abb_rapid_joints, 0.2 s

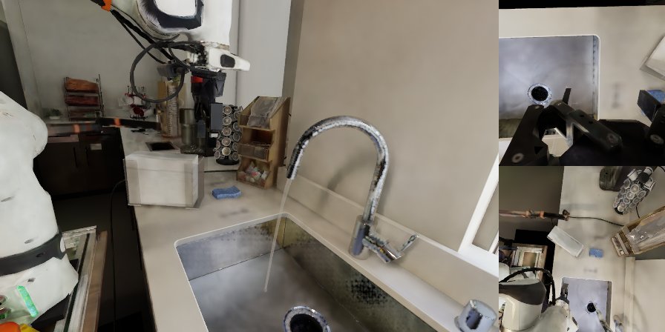R joints -1 -33 -1 -143 2 110 -2, 370 2 296, -2 5 -100, 2 100 5, 88. Camera 207 -533 422, 45 84 -31, 89 -46 6
MoveAbsJ [-0.7,-33.2,-0.6,-143.4,2.2,109.7,-1.5], vmax, fine, tool0;
g_MoveTo 88.0;

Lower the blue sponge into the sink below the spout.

MoveAbsJ [0.3,-29.7,1.2,-142.1,3.2,111.7,0.5], vmax, fine, tool0;
